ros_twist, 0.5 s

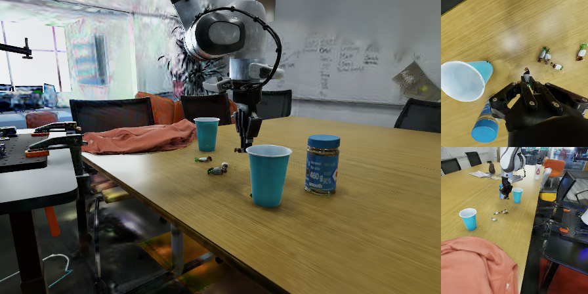R 595 -163 94, 1 0 -100, 25 97 1, 16. Camera 158 -759 267, 50 83 -23, 86 -51 0

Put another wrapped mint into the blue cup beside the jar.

twist: {linear: {x: -0.026, y: -0.125, z: 0.072}, angular: {x: 0.01, y: 0.00, z: 0.41}}
gripper: {position: 0.000}
